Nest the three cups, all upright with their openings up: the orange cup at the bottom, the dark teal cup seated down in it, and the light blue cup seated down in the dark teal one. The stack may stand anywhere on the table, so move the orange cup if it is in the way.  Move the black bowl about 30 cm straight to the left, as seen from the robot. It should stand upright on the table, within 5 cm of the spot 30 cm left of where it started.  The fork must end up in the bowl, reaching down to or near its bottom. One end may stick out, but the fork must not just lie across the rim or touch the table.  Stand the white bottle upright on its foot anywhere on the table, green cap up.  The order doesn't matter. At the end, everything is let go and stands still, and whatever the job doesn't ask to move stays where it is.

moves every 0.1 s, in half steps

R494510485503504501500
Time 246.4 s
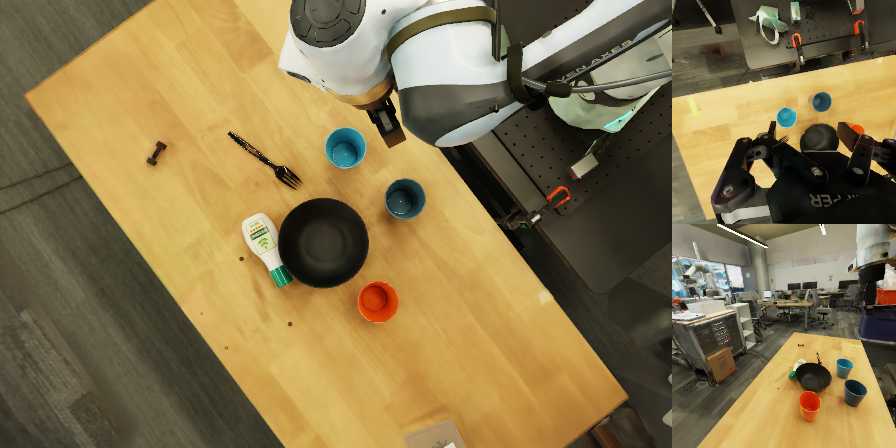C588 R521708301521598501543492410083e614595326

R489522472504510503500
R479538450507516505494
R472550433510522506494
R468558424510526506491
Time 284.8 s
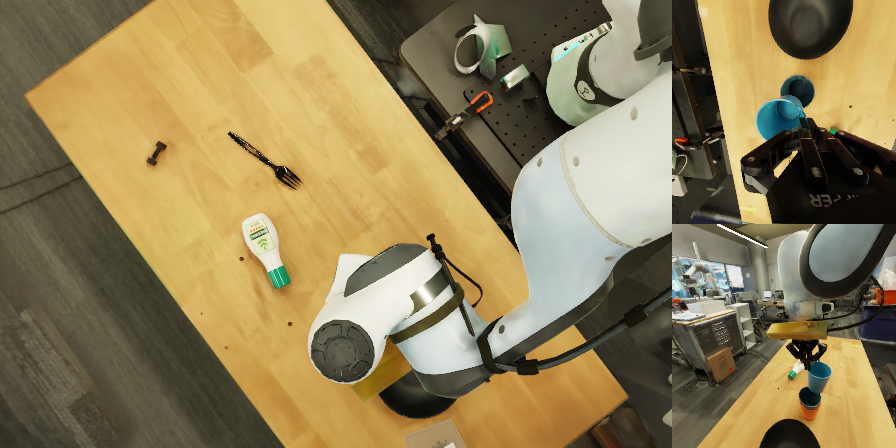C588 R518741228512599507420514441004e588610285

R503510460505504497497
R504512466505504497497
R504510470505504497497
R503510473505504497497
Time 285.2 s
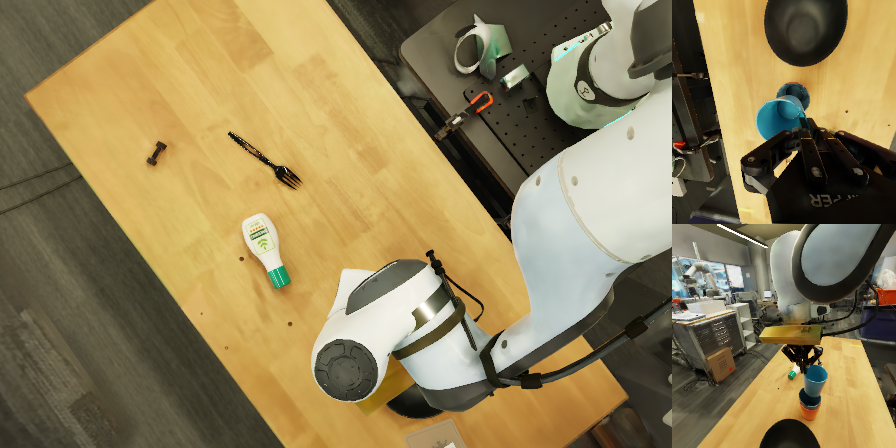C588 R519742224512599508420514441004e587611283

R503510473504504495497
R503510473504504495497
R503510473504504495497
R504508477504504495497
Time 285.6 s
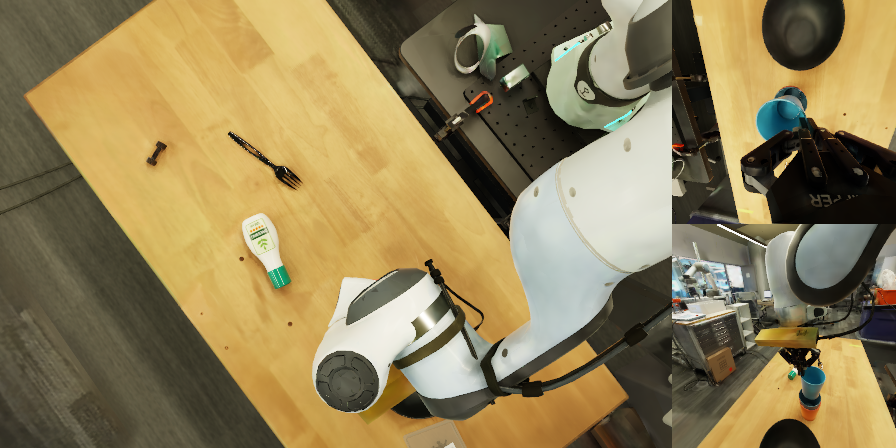C588 R519742221512599508421514441004e587612282

R505506484504504495497
R504506486503504496497
R504504491503506496497
R504504491503506496497
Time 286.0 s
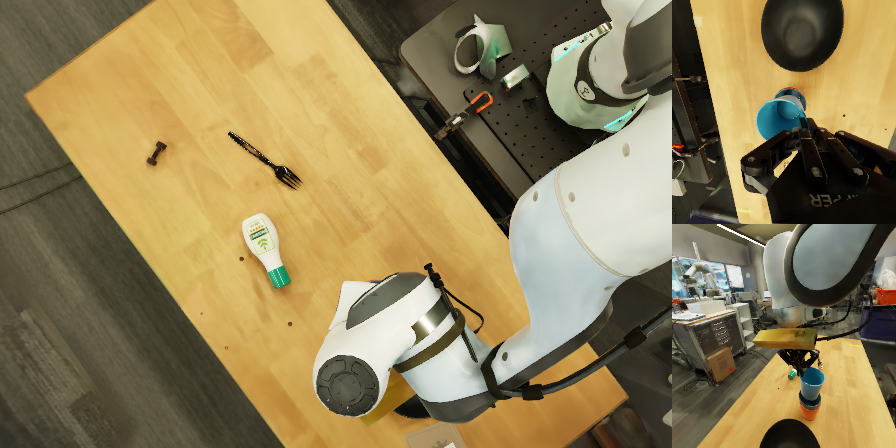C588 R519743220512599509421515441004e587613281

R504504491503506496497
R502504492
R501504493
R500504496
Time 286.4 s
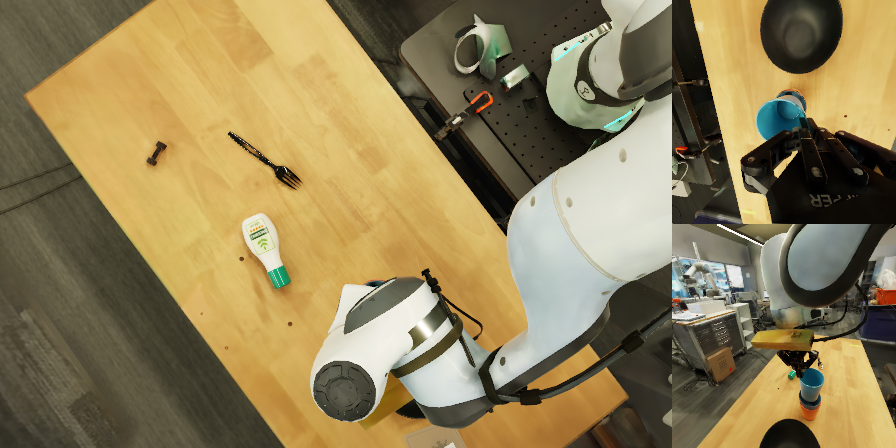C588 R519743219513599509420516443004e586614280

hold
hold
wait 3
R497512504
R493526504
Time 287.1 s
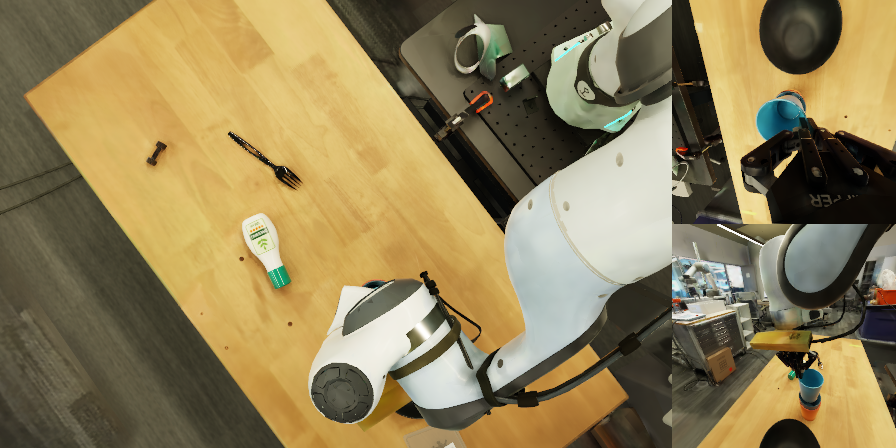C588 R519744219514599510419517443004e586615279

R491552505
R489572504
R484582500
R485586497
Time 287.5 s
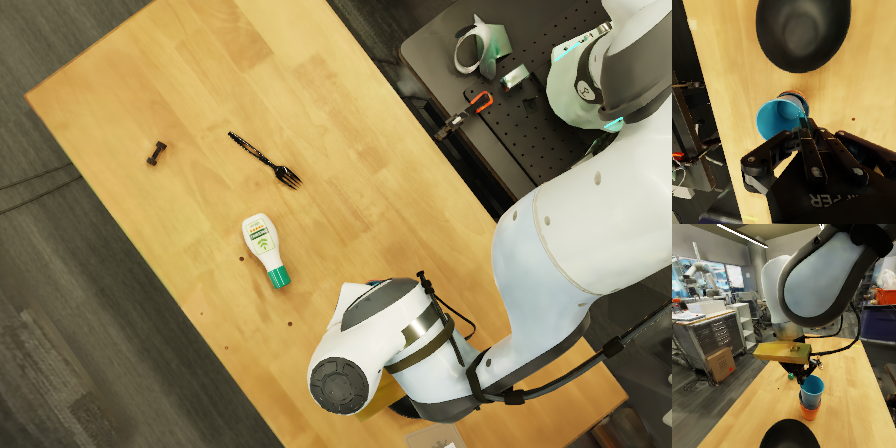C588 R520752220515598511419519445004e584618276

R485570494496496502497
R485554494496494502497
R485540493495494503497
R485532493495494503497
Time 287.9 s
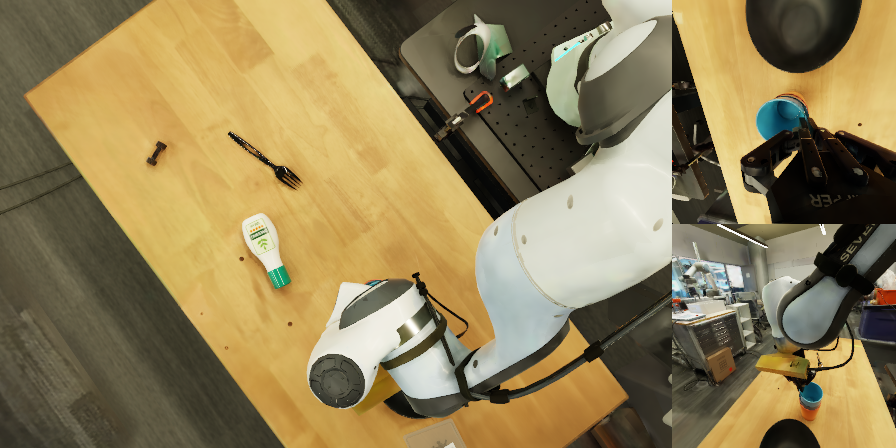C588 R519761220515598512419519445004e581622273

R487522493495494503497
R488516495495496503497
R488510495495496503497
R488506495495496503497
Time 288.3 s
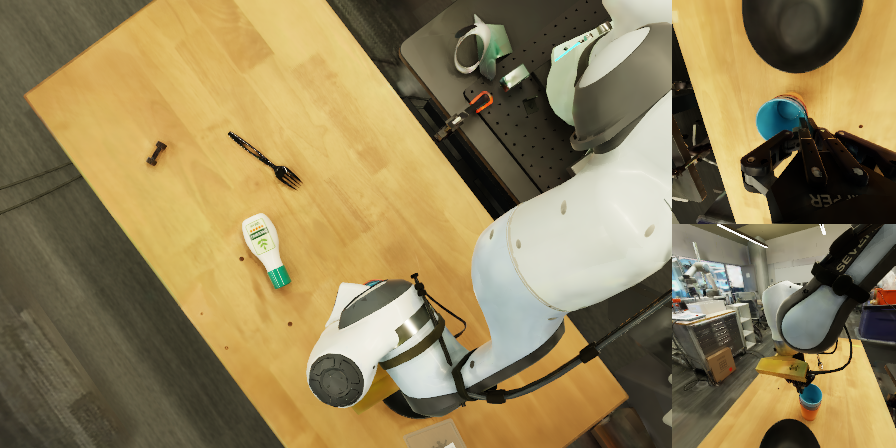C588 R519762220515598512419519445004e581623272

R488506495495496503523
R489506497495496503523
R490488499495496503522
R494468501496496502512
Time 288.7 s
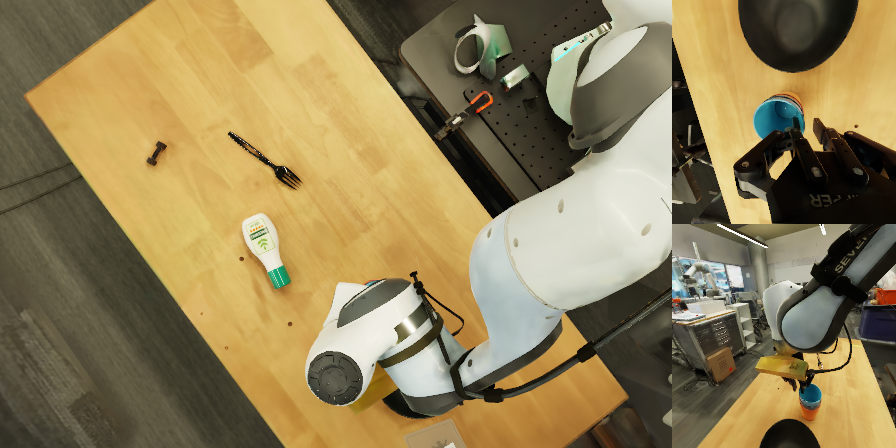C588 R518762219514598510419517444023e580624272

R481456508503498505500
R469448515508500511500
R447458529519502519500
R432474542531506527500
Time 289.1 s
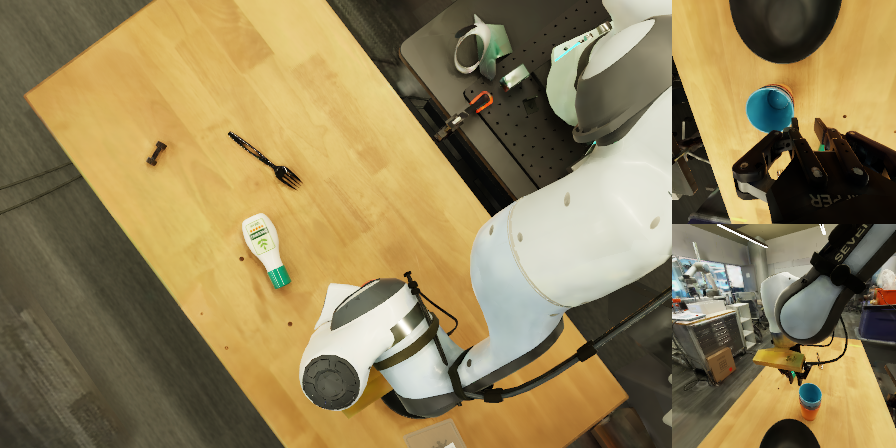C588 R511758220508599512419513443026e581623272

R426494543538508532519
R424512540540508535519
R420528537541508537532
R414538535541510537523
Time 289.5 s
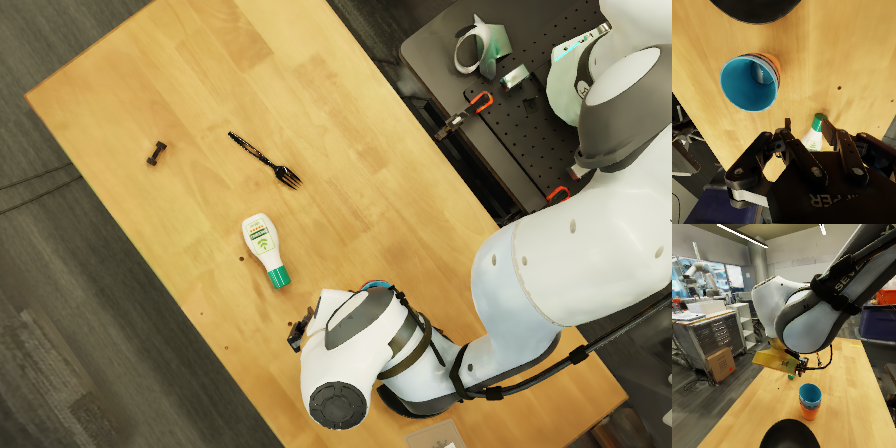C588 R501759225493596527415509448050e582627267

R412544535541510537519
R412544535537508534510
R432528526531506527500
R440524524526504522500
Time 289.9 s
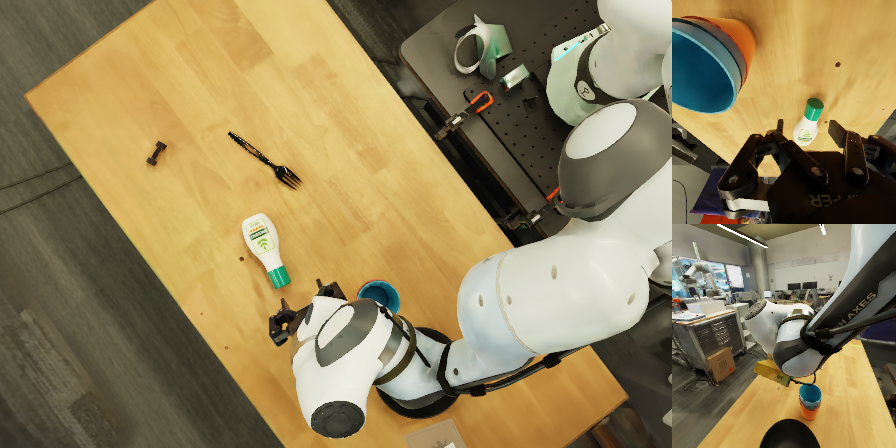C588 R492767229483590540413505451065e582638260

R448518522522504520500
R451514522519504519500
R459508520516504516500
R467506518514502513500
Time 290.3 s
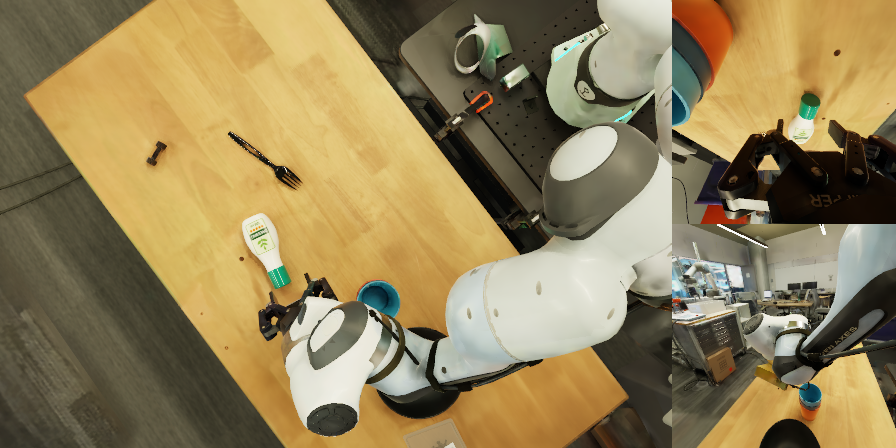C588 R485772232478586546412502453065e580645256

R473502517513502511500
R476500515510502510500
R478498514509502509500
R480498513509502509500
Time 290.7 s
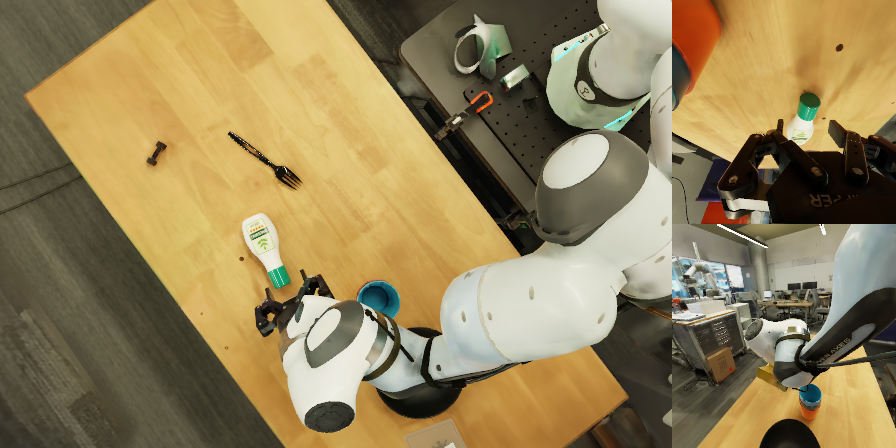C588 R483775234477585548412502453065e580649255

R480498513509502509500
R479500516508502510500
R482496512507502508500
R482490510507500508500
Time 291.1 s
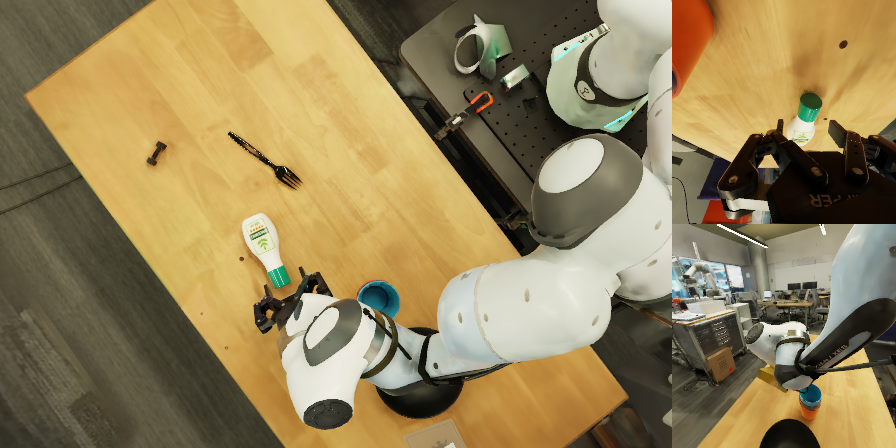C588 R483777235476584549411502454065e579650255

R485486506507500508500
R485484506506500506500
R487484505506500506500
R487486505506500506500
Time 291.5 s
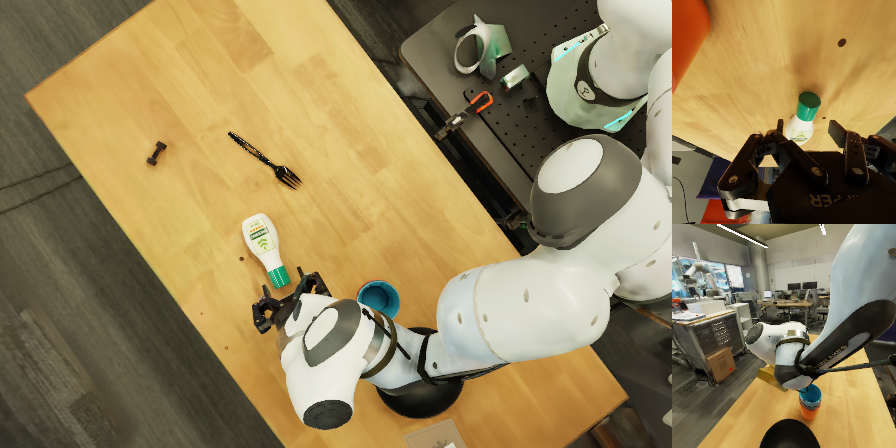C588 R482776235475583549412501453065e579651255

R489488506506502506500
R496492505
R499496503
hold
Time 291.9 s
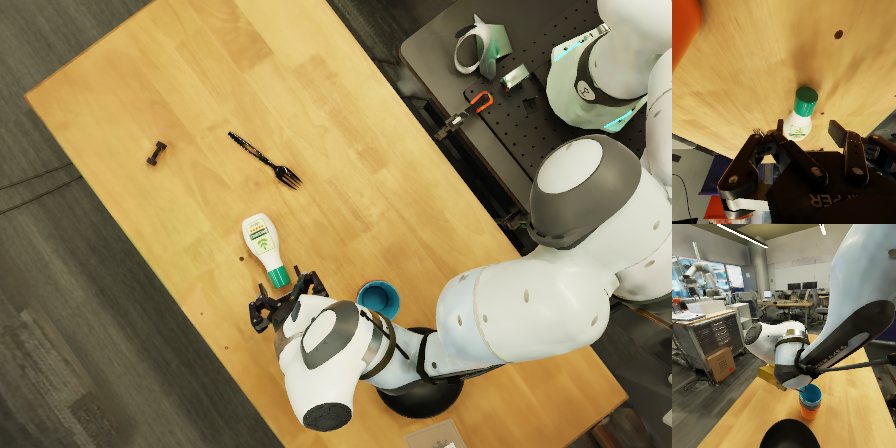C588 R480775236474582551411500454065e579651255

hold
hold
hold
hold
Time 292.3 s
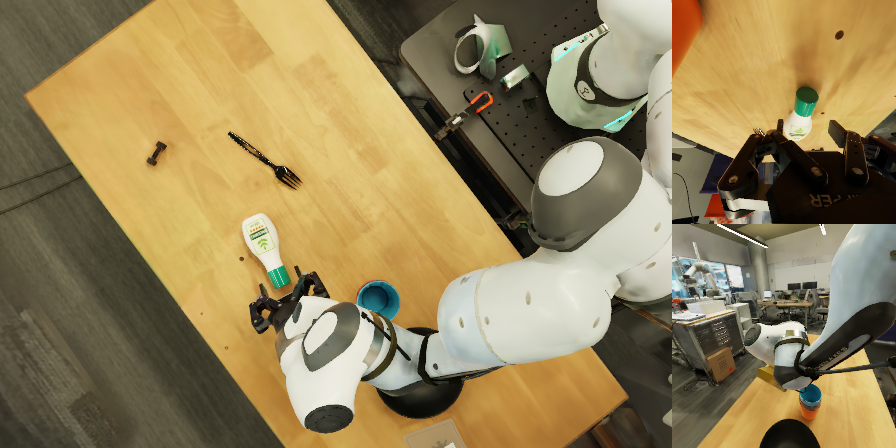C588 R481775236474582552411500454065e579652254

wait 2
R495510507
R491522512497502499500
R483542523
R477558529497504499500
R473564526
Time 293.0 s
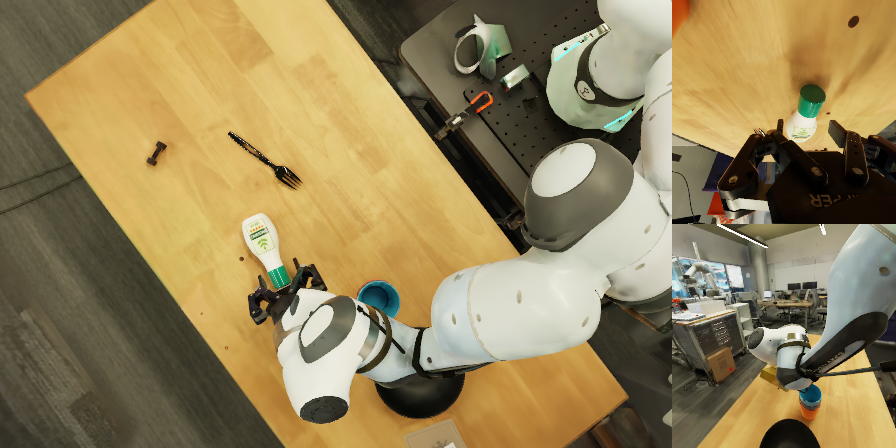C588 R480778239474581553411501455065e578653254

R473564522494502501500
R479554512493502499500
R484544504491502500500
R490532494490500499500
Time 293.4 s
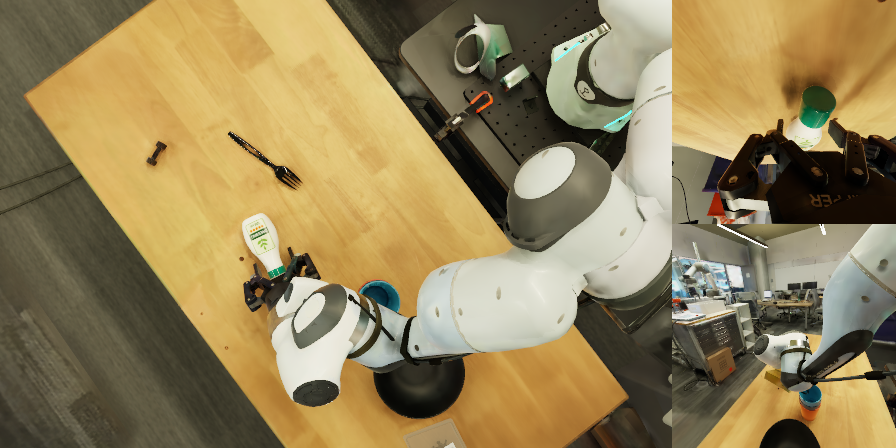C588 R476786245474579555410501456065e575659254

R494524489490500499500
R495516487490500499460
R497514486490500499460
R499510485490500499460
